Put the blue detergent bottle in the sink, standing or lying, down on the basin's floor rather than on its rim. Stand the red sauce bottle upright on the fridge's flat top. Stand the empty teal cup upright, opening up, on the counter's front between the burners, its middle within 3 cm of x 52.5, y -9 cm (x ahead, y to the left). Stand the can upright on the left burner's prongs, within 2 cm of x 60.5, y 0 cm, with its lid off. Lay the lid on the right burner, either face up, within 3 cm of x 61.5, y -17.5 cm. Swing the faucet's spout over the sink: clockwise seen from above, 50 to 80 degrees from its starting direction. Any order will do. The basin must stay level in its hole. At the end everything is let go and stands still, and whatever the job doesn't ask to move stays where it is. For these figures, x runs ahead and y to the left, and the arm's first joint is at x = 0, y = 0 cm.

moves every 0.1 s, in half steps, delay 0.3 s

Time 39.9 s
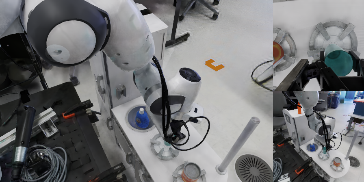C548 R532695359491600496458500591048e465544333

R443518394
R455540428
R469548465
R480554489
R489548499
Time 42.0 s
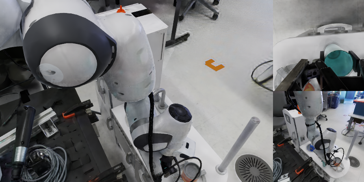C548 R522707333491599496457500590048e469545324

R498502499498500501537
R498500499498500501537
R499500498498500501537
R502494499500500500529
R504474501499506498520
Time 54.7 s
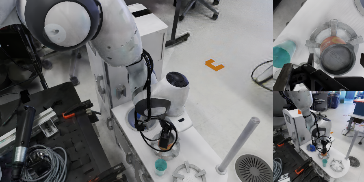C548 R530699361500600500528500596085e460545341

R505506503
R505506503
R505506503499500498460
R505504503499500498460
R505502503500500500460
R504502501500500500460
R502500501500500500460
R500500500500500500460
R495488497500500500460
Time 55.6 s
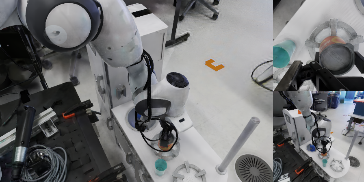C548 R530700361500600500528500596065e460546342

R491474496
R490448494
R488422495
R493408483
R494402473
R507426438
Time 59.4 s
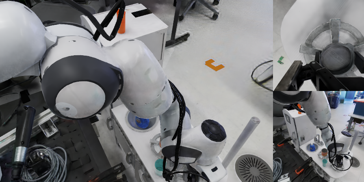C548 R551711324500600500528500596065e471562321

R506474500499500498505
R507456502
R504416501
R498378501
R482350497
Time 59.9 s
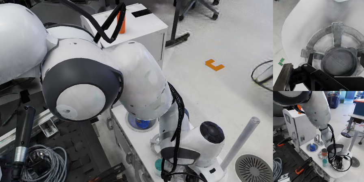C548 R550713324499600500528500596085e471563321

R465334493
R449344489
R437356489
R434380487
R436398487
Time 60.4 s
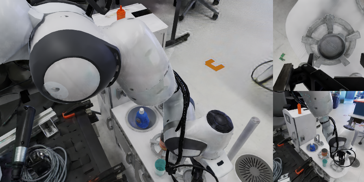C548 R553697325502600501530498595085e471550321

R446420486
R454436486
R463452488
R472464489
R477470492
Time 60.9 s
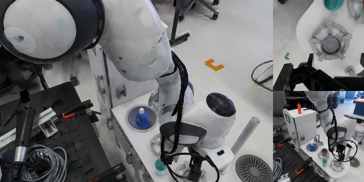C548 R548682324501600501530499595085e467534322

R481472493
R483472492
R486470494
R486474494
R486482496
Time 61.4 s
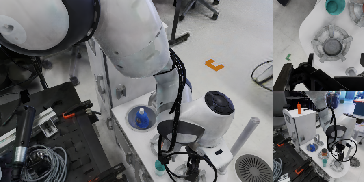C548 R545680324500600501530500595085e466530322

R489492497
R493500498
R498506499
R502506501
R505506503
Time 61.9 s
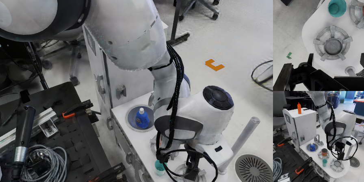C548 R543676323500600500528500596085e464526322

R507504504
R507504502
R507504502
R507504502
R507504502
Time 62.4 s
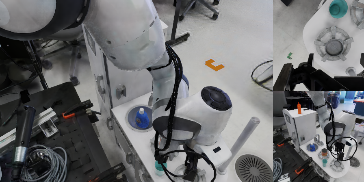C548 R543676323500600500528500596085e464526322

R507504502
R504506501
R502506501
R502506499
hold
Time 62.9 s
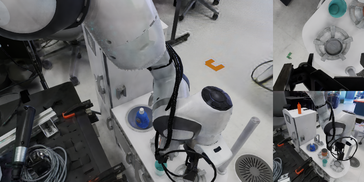C548 R543676323500600500528500596085e464526322

hold
hold
hold
hold
hold
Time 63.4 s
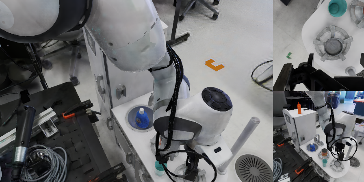C548 R544677323500600500528500596085e464527323

hold
hold
hold
hold
hold
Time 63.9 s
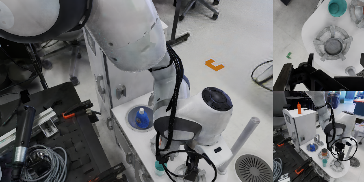C548 R544676323501600500528500596085e464527323

hold
hold
hold
hold
hold
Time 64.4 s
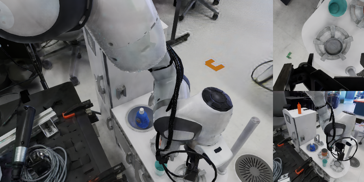C548 R544676323501600500528500596085e464527323

done
